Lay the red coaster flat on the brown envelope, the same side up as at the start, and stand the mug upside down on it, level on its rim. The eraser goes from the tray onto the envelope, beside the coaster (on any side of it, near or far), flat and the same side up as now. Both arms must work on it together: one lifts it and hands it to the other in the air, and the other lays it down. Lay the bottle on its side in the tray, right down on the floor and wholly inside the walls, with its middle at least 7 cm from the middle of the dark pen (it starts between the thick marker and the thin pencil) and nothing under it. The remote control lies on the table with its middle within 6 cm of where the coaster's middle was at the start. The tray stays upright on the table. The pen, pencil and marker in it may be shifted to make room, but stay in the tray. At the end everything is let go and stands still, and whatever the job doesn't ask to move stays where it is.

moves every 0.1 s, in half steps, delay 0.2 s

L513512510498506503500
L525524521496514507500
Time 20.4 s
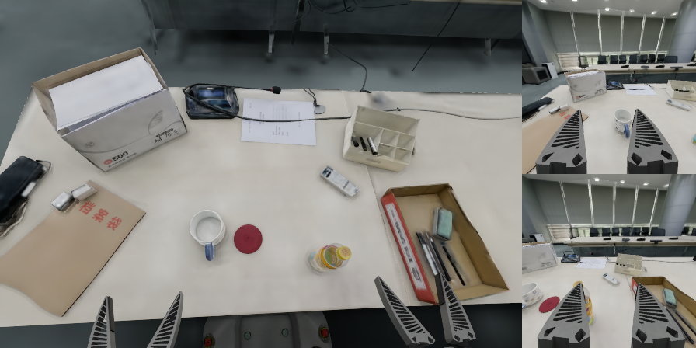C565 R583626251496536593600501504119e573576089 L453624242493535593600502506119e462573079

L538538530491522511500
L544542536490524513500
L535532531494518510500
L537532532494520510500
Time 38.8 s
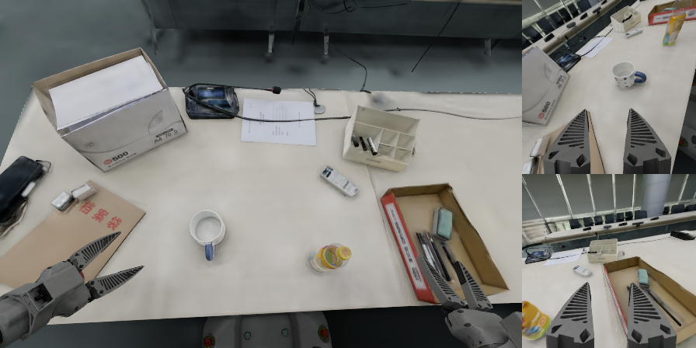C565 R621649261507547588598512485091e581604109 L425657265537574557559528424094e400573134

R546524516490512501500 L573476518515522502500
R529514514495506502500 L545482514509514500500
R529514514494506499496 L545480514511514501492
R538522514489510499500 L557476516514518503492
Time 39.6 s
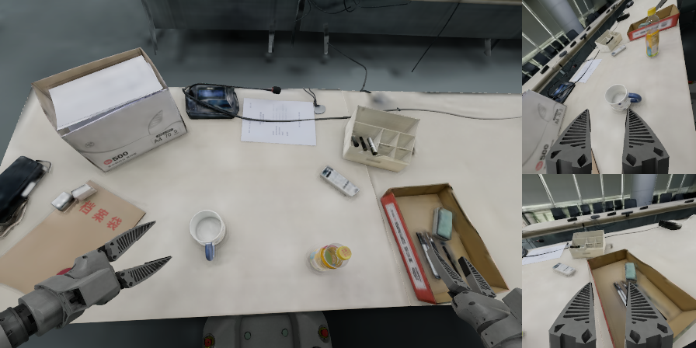C565 R634657265517558580596510473079e586613123 L447649271549564559539544419085e400575138

R542520523489510499500 L561470518517522503495
R545526523488510498500 L563470519517522503495
R540522522488510498500e525516558 L557474518514520503500
R537522523490508497500e528510548 L555474521516520504500
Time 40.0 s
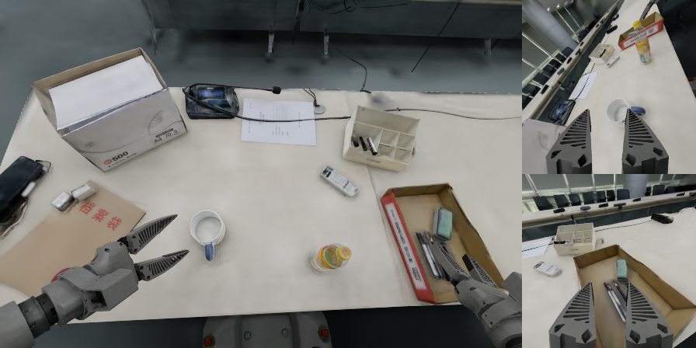C565 R642663268523564573594506465079e589618135 L460644274557559558526554420082e400576142

R535524524493506496500 L556476522516520504500
R527524522494504499500 L552476522514518503500
R523516515496504500500 L535480519512512502500
R519516515497504498500 L526490519508506502500
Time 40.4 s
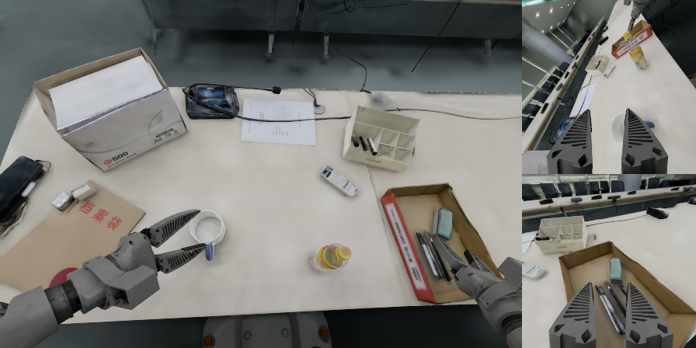C565 R649668273527568568592503461079e593620144 L473640277564555554513562423080e399576149

R517516514 L525500516503504502500
R516514513497502498500e521498512 L523500517503504502500
R516508513e523496508 L518498517504504500500
R514506512 L513498514
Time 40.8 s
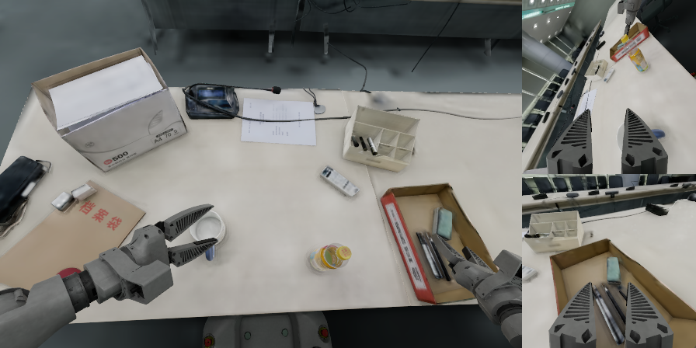C565 R652672275528570565591501459079e594621149 L479639280566553553508566425080e399578154

R510504510500502500500 L510498510503502499500
R507504508 L510500508
R507504508498502499500 L508502507502502501500
R507504508 L507502508
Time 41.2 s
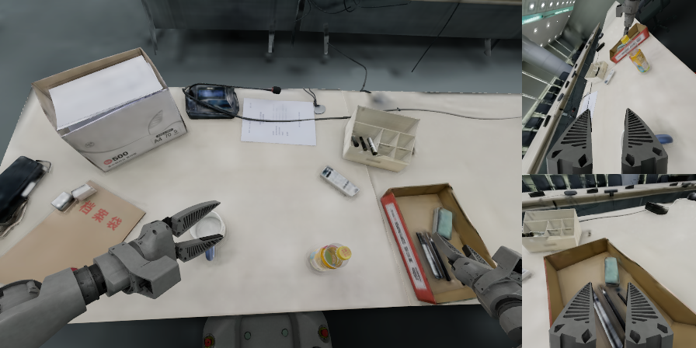C565 R654674277529571565591501458079e597621150 L482639282567552553506567426080e400579157

R508506507e519496499 L507500508
R506506501e520494493 L506500506502500501500
R508502498 L503502504
R504504497 L502502501
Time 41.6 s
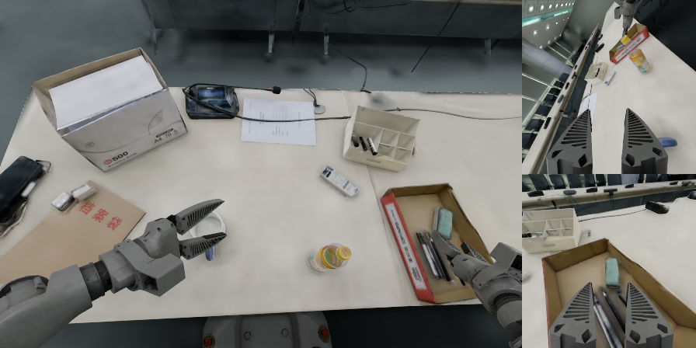C565 R654674279529571564591501458079e599621151 L484639283567551553505568427080e400580158

R502504497
R502502497
hold
hold
hold
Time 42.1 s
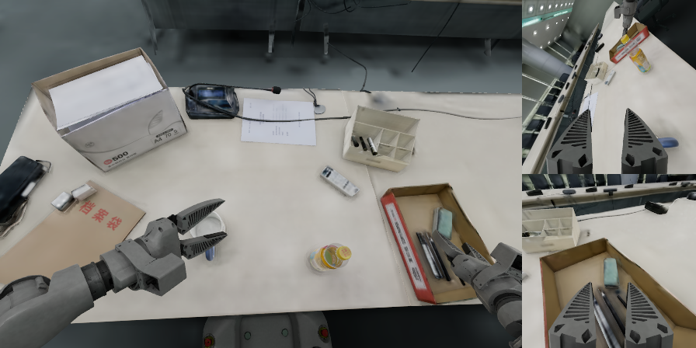C565 R655675278530571564591500458079e600620151 L484639283567551553505569427080e400580158

hold
R509514512500496500500
R518526521500492500500
R519530527500494500500
R515526527
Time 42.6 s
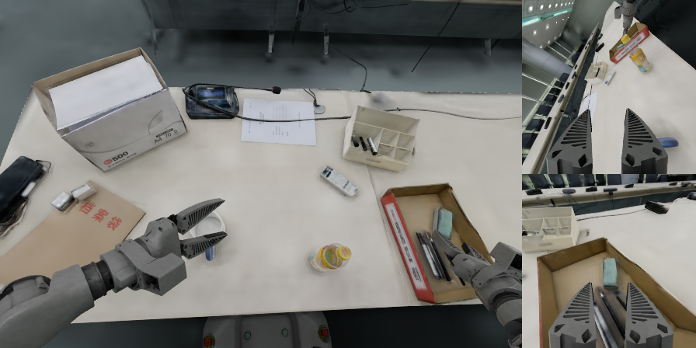C565 R656676279529571564591500459079e601620151 L484639283567552553505568427080e400580158

R507518529
R503512527
R502508522
R501506519
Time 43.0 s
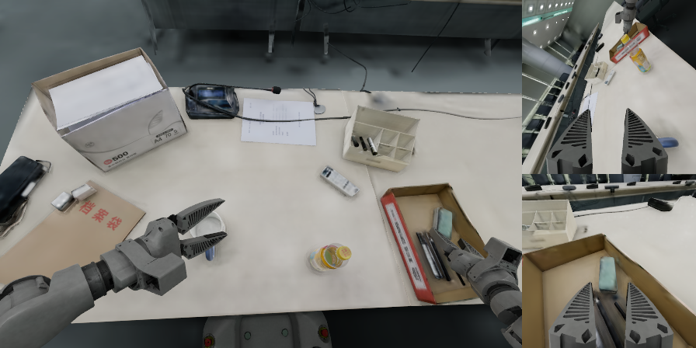C565 R660683283529571564592499460079e604619154 L484639283567552553505568427080e400580158

R499504518
R499504518
R500504516
R498504515
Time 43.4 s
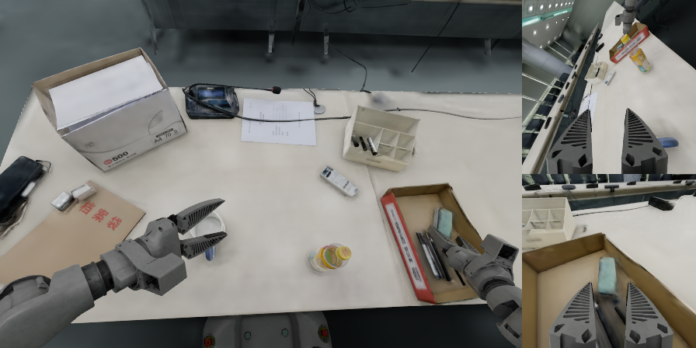C565 R661684285529571564592499460079e605619156 L484639283567552553505568427080e400580158

R498502515
R498498512502496501460
R496496511502496501460
R496498507502498501471
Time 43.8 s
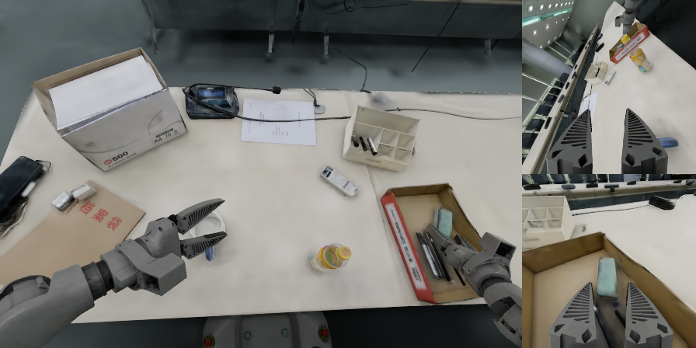C565 R661686286529571564592499460069e605619157 L484639283567552553505568427080e400580158

R494498506502498501486
R494498506502498501486
R494500503500498500486
R496500503
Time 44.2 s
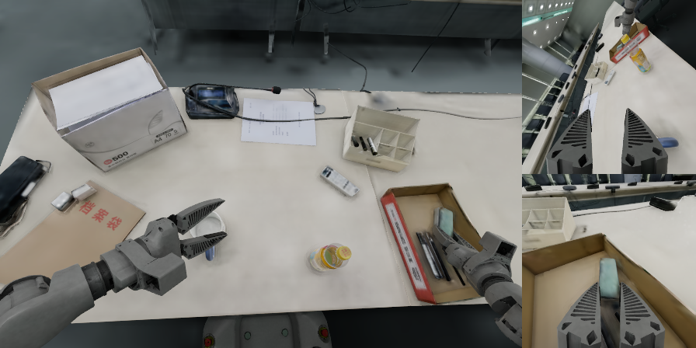C565 R661685287528571565592499461045e605619157 L484639283567552553505568427080e400580158

hold
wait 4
R494476503
R488452505503496499490
R468428512506488497490
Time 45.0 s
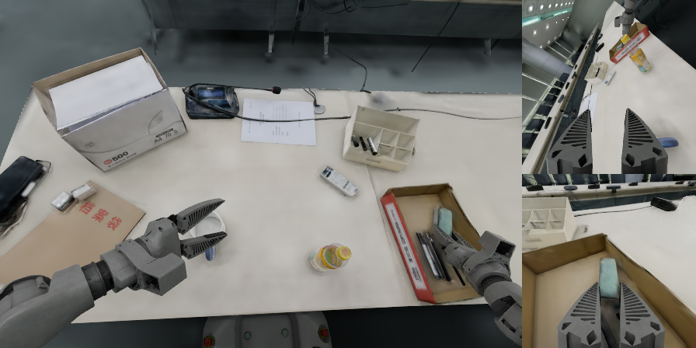C565 R660685287527571565592499462045e605619157 L484639283567552553505568427080e400580158

R445426513507478492490
R434444516507474492490
R432466515507476495490
R436472517508476493490
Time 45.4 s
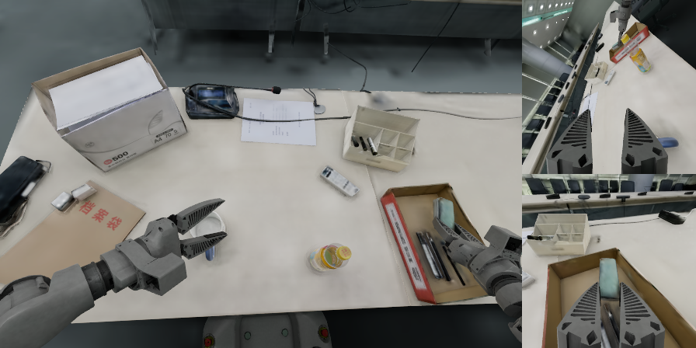C565 R651672291522567570596498472045e608618155 L484639283567552553505568427080e400580158

R462480511506484494490
R460484510505484496490
R446482515506480494490
R432480519508476493490
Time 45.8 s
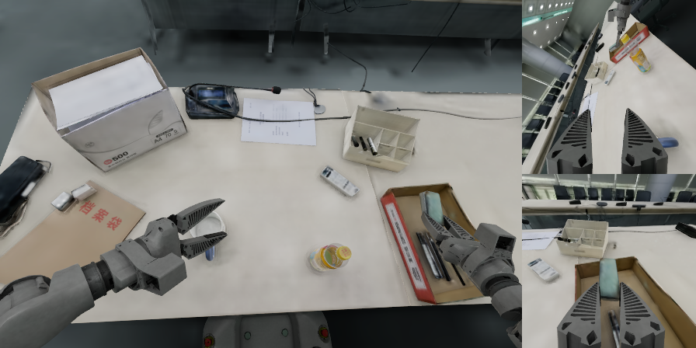C565 R639667295513563576599496487045e611616150 L484639283567552553505568427080e400580158

R434480520508474493490
R432484519508474493490
R434484520508476493490
R433482518508476493490
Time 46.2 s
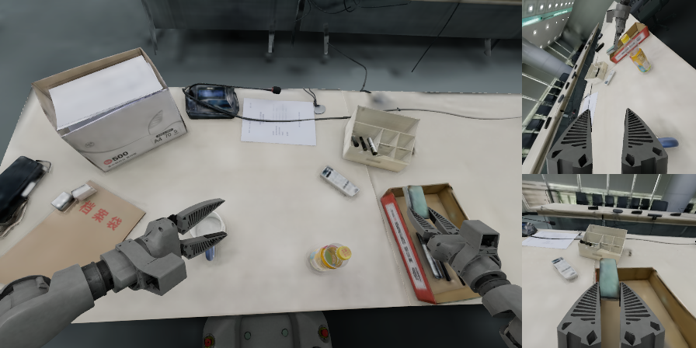C565 R625663299501559581600492505045e615614148 L484639283567552553505568427080e400580158

R433480518508474493490
R430482518507474492490
R460490510505486496490
R461484513506486494490
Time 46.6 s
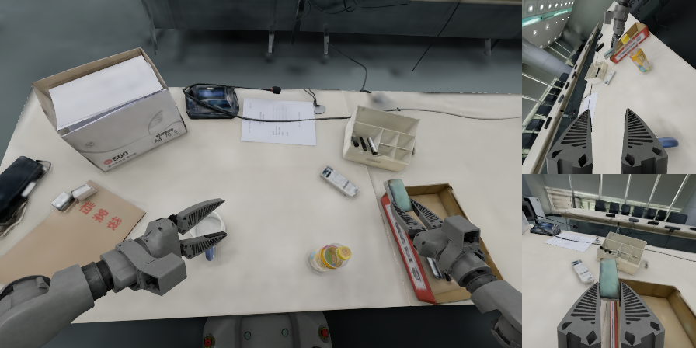C565 R612661302491556583597488519045e618612148 L484639283567552553505568427080e400580158

R443482516508480493490
R429476520508476493490
R459482516505484496490
R459480516507484495490
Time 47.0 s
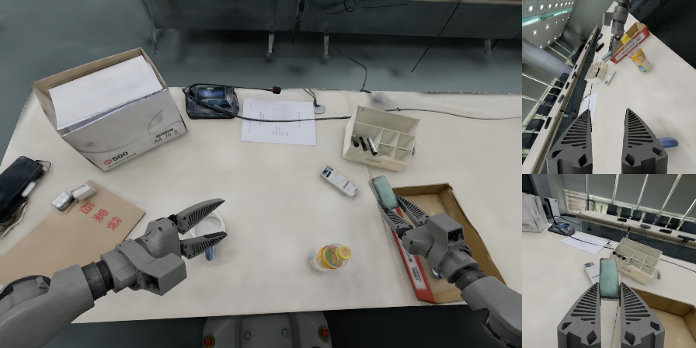C565 R599658304481553583593482533045e621610150 L484639283567552553505568427080e400580158

R443480516508480493490
R430478518508478493490
R457480515507486495490
R457478515507484495490
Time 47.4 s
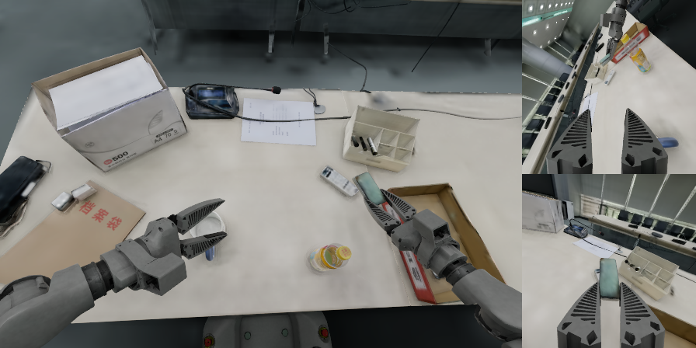C565 R589656306473551582588478543045e623609153 L484639283567552553505568427080e400580158

R441480515507480492490
R432474519508478493490
R455476516507484495490
R455478514507484495490
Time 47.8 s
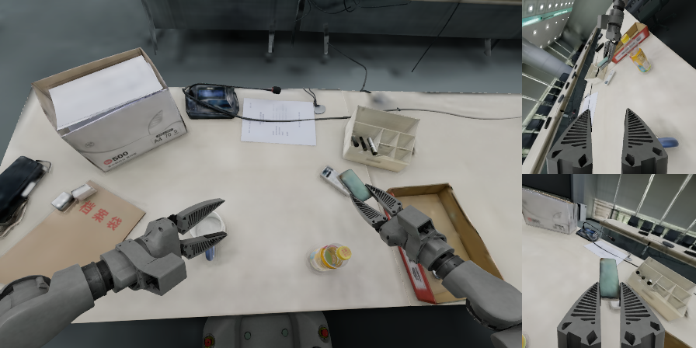C565 R576653308464549579579472554045e625608158 L484639283567552553505568427080e400580158

R441478515508480493490e498502529
R431472517509478491490
R455476516507486495490
R453476515507486495490
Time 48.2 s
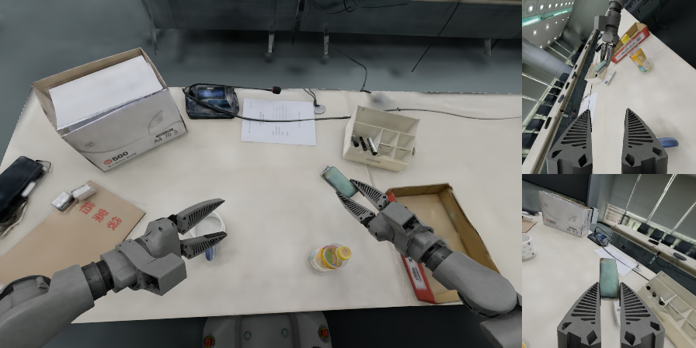C565 R566651310457548576571467562045e625608163 L484639283567552553505568427080e400580158

R440478513507480495490
R429470516510478494490
R457474515509486496490
R455476511507484495490
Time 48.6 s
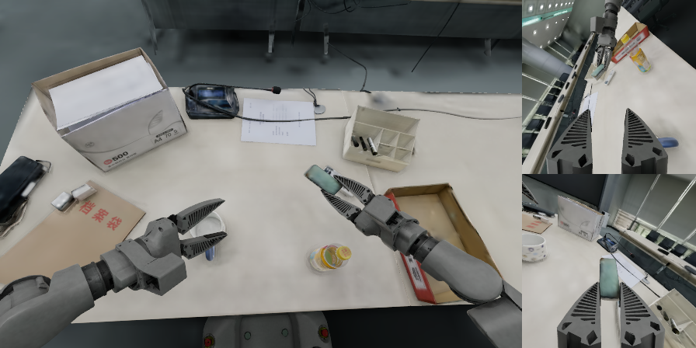C565 R553648311448547571560461570045e625608170 L484639283567552553505568427080e400580158

R441480508509478491490
R431472512511476492490
R432470510512476491490
R431472505512474491490
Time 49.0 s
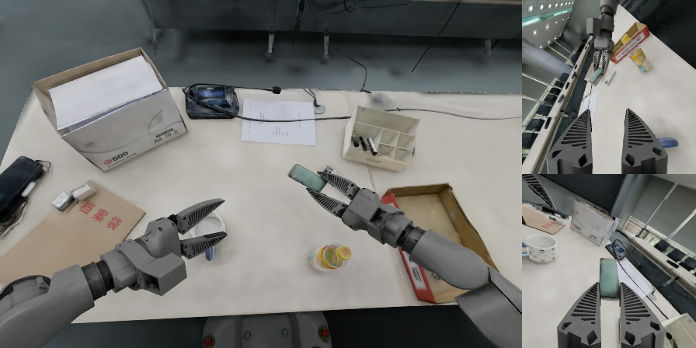C565 R541646312441547566548455575045e624607177 L484639283567552553505568427080e400580158

R441474504511478492490
R441478495512476491490
R434484484514470487490
R457484490509480491490
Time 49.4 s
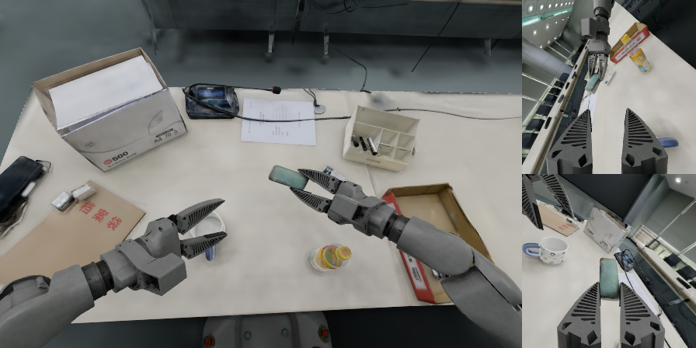C565 R530644311435547559533448579045e623606183 L484639283567552553505568427080e400580158

R474490476512482491490
R473506450515476485490
R464512434513474484490
R462514437511478488490
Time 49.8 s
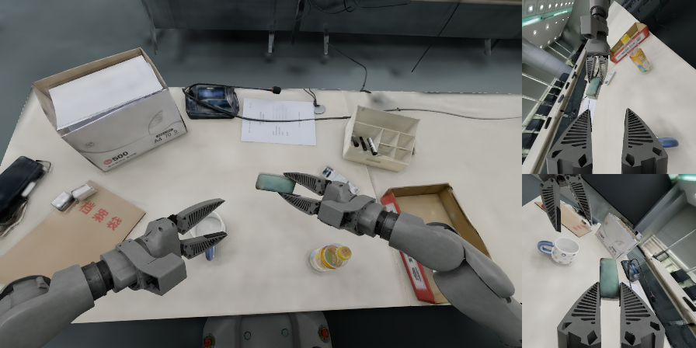C565 R521643306430549552516439578045e623605187 L484639283567552553505568427080e400580158

R466512447509482491490
R463510463506488497490
R462504479504494497490
R462498486
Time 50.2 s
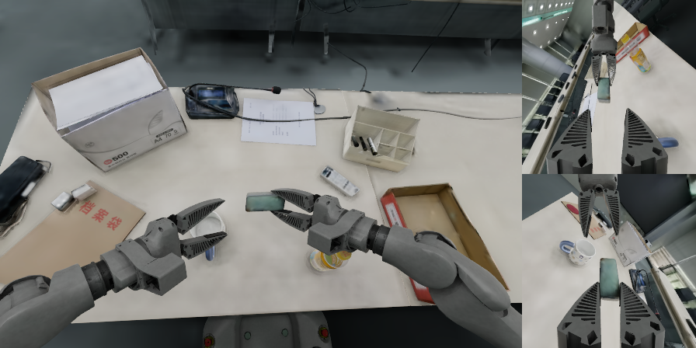C565 R515646296427551546500433574045e625604185 L484639283567552553505568427080e400580158

R471494495e481516501
R476498494502498501490e482514499
R481498494
R485500494
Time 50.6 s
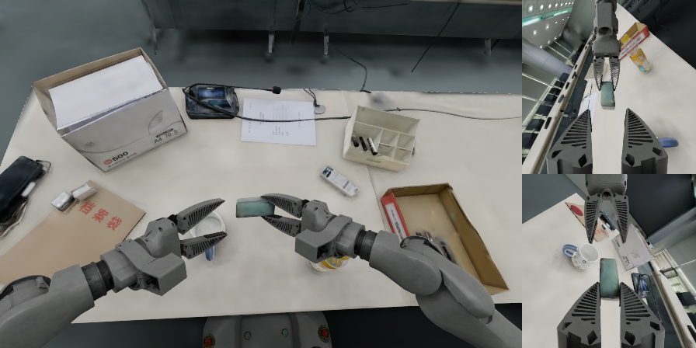C565 R508646293427551545498432573045e622606186 L484639283567552553505568427080e400580158

R486502492500498500490
R487502495
R486498497
R488498498
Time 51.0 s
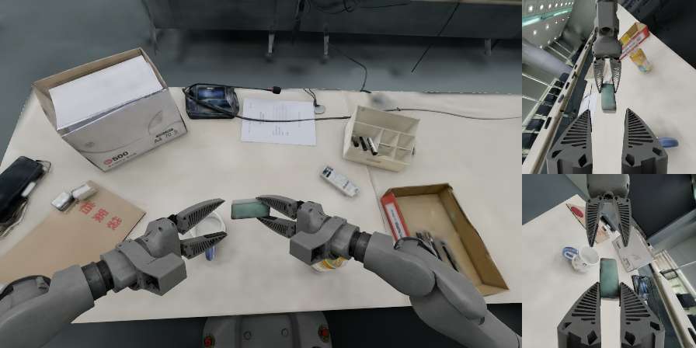C565 R505647292426551544497432573045e620608186 L484639283567552553505568427080e400580158

R492498498501498498490
R497498498
R497496501
hold
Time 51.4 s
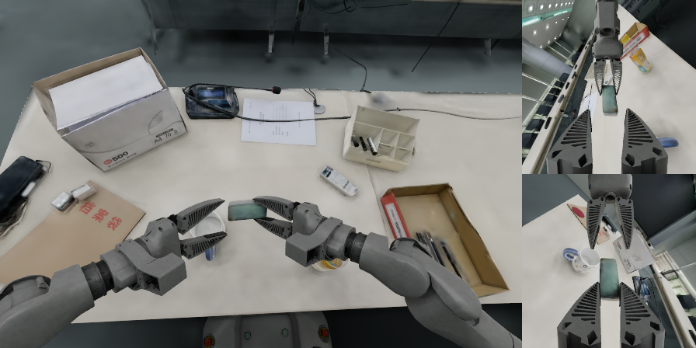C565 R504647291426551544496432573045e619608186 L484639283567552553505568427080e400580158

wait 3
L505508503499498497500
L510514506500496496500
L518522517500494496500
L522526522500494496500
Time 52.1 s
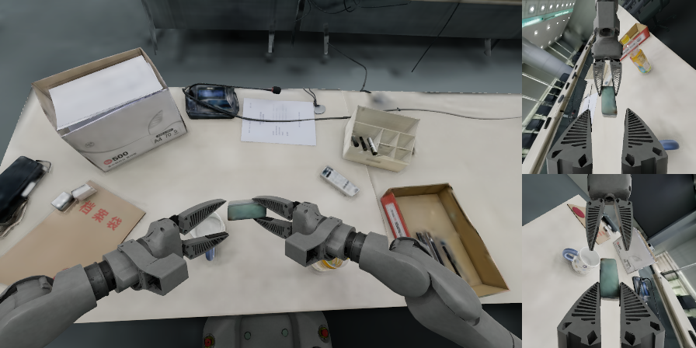C565 R503646292426551544496431573045e619608186 L485639283568551553506568427080e401581159

L514514519
L510510519
L513512518
L513510518
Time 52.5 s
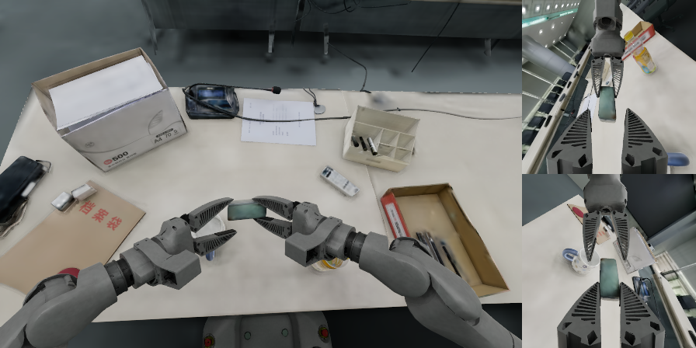C565 R503646291426551544496431573045e619608186 L490644286568549555510568427080e403586161

L507508516
L504508514
L503506511
L503506511
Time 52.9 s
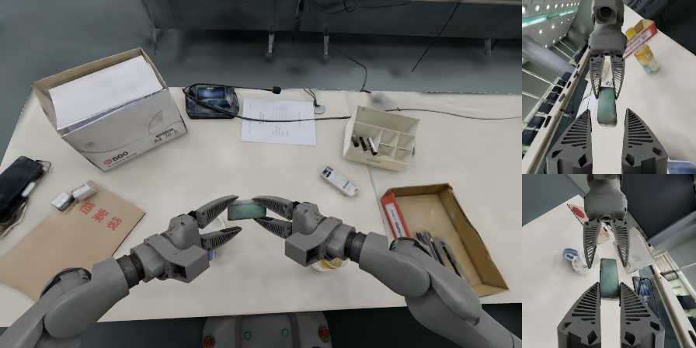C565 R503646291426551544496431573045e619608186 L493646288568549555510568427080e405588163

L503508511
L503508511
L502506508
L499502506500500500460
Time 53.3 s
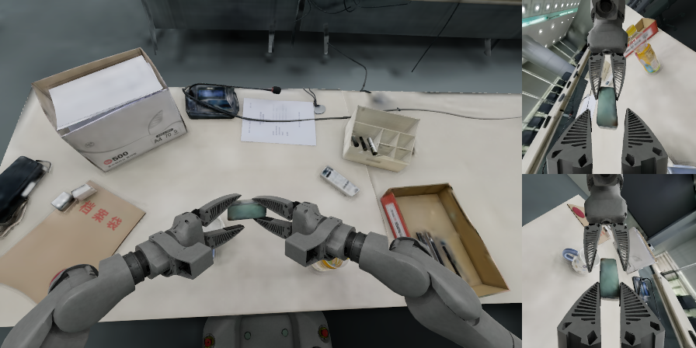C565 R503646291426551544496431573045e619608186 L494647290568549555510568428080e406589165

L495502504500500500460
L497502501500500500469
L500502500500500500484
L500502500500500500484
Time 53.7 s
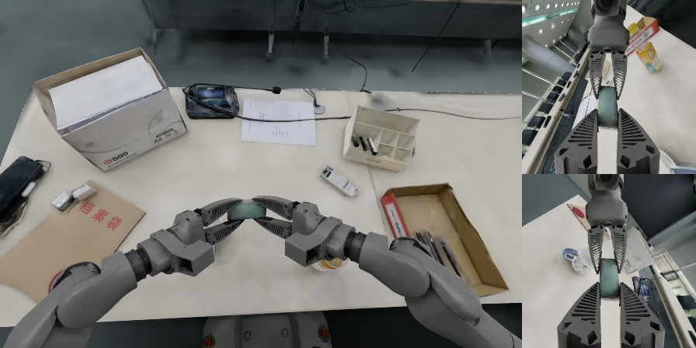C565 R503646291426551544496431573045e619608186 L494647291567549555510568428047e406589165

L500502500500500500484
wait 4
R500500500500500500531
R500500500500500500531
R500500500500500500522
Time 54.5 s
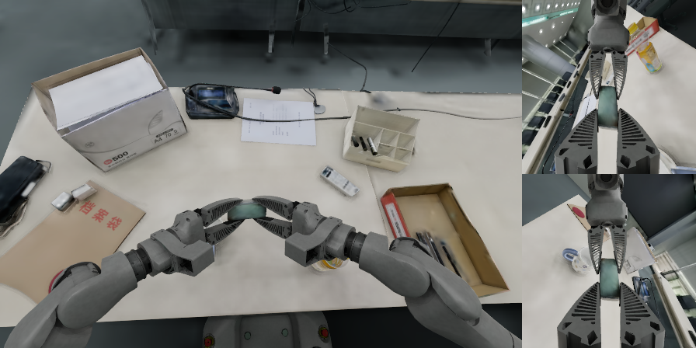C565 R503646291426551544496431573053e619608186 L494648291567549555510568428047e406590165

hold
hold
hold
hold
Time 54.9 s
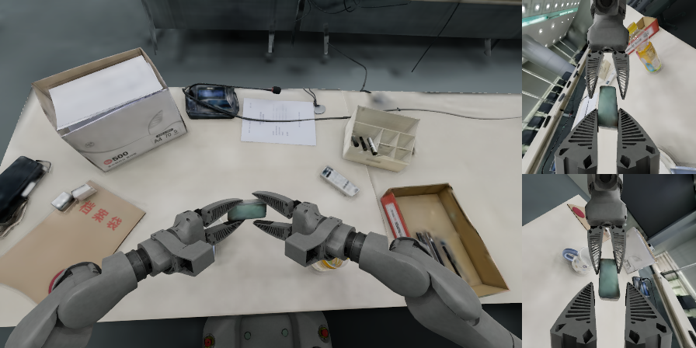C565 R503646291426551544496431573074e619608186 L494648291567549555510568428047e406589165

L474500497
L450502495498498499490
L434510491495494497490
L432514487491492495490
L430516486490492497490
L429520488487488495490
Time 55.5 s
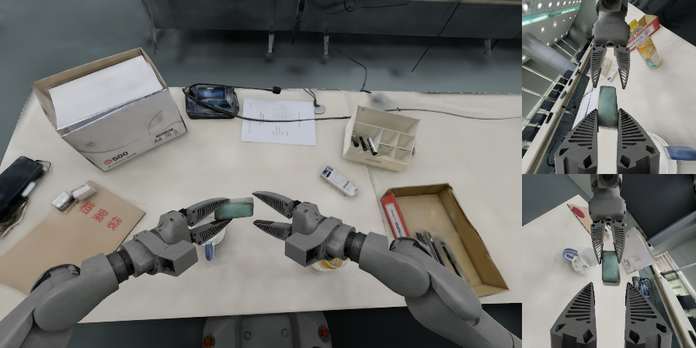C565 R503646291426551544496431573074e619608186 L484647291566549557513568427047e404587163

L428522490486486492490
L426524489484484491490
L453516490490490494490
L453518490490488494490
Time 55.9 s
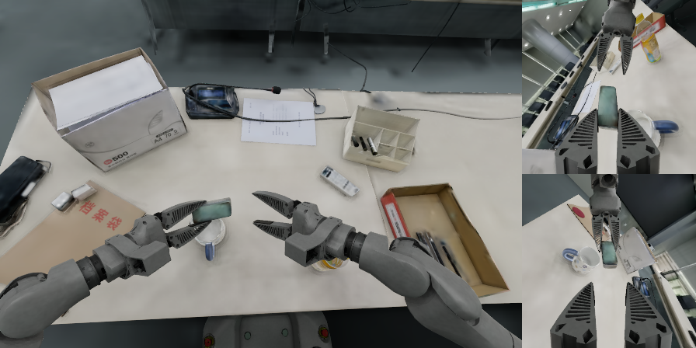C565 R503646291426551544496431573074e619608186 L468650290563551559523560424047e402583159

L438520493486484492490
L425526490483480490490
L452520492488486493490
L451522489488488493490
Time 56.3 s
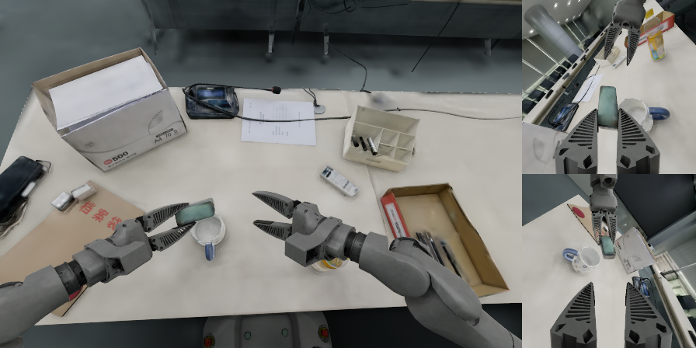C565 R503646291426551544495431573074e619608186 L458653289560552561532554422047e401582156

L438520488484484491490
L425524490483480490490
L453520490488488493490
L451518489488488493490
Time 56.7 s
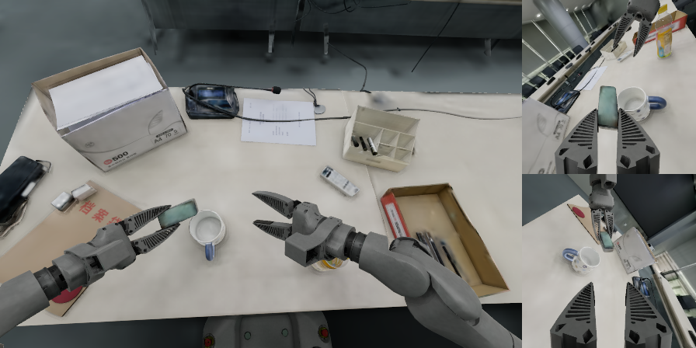C565 R503646291426551544495431573074e619608186 L446656288556554562542546422047e401581154

L439518487484484491490
L428524485483480490490
L451518489488486493490
L452518487490486494490
